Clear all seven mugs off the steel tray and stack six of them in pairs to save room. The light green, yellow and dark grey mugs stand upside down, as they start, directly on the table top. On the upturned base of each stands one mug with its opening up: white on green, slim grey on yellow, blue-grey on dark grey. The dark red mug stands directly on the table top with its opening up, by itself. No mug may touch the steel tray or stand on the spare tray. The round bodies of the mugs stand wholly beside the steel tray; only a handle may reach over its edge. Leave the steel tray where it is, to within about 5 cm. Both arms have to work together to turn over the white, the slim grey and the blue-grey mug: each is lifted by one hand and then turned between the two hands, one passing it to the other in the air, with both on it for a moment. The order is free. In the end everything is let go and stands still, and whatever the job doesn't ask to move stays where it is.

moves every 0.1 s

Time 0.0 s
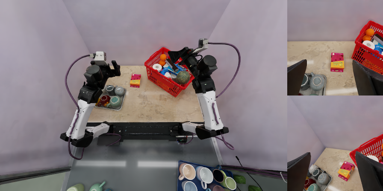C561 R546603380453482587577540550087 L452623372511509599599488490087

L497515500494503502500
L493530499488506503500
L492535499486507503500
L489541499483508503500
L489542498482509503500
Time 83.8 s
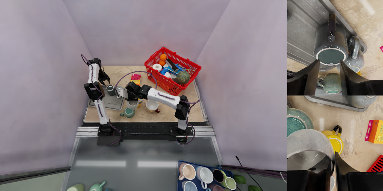C561 R477696351449582524498471596008 L413712397500600504576497565038

R481491490499492498493 L481508526507501512500
R482492490499492499493 L483509523506500512500
R483492489498492500493 L483508522506500511500
R484492490498493502493 L485506519506500510500
R483491491498493501493 L488503514505499508500
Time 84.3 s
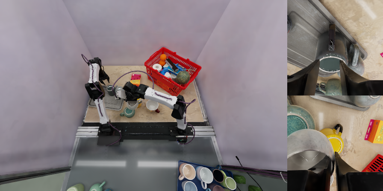C561 R476696350454586523493471595008 L410714400497600506577499564038

R482491491498493499493 L489502510504497506500
R480491491497493499493 L490502508503497506500
R482493491497493501493 L490502508503497506500
R487495490497493502493 L492502509503497506500
R489495490497494503493 L492502508503497506500
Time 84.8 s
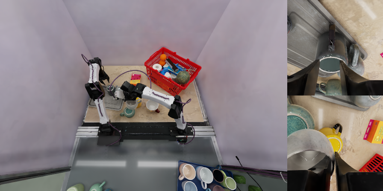C561 R474695350458588523490471595008 L410714401496600506577499564038

R487494491497494504493 L492502508503497506500
R486494491497494504493 L492501508503498506500
R486494492497495504493 L493501507503498505500
R488496492497496504493 L495501505502498503500
R493499493497497503493 L497501503
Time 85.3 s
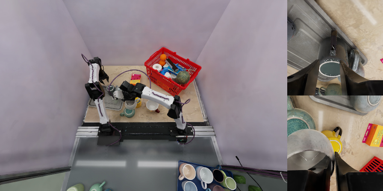C561 R472694349455587521488471595008 L408714402491599509576501565038

R497501495498498502493
R498501499
L501501498
L502501498
L501501498
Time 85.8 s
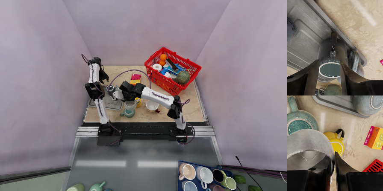C561 R471694348454587518486473595008 L407715403491599509576501566038

L501500499
L501500499
hold
R502501501
R502499501
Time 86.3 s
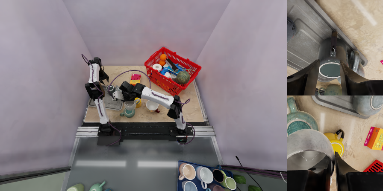C561 R471695348454587518486473595008 L407715403491599509576501566038

R502498501
R501497501
R501497501
R493504496501501499493 L505503503502502500500
R484510491502502498493 L509508507504504500500
R480522486502502497493 L510513507504505500500
R476532484501502496493 L511509510506506500500
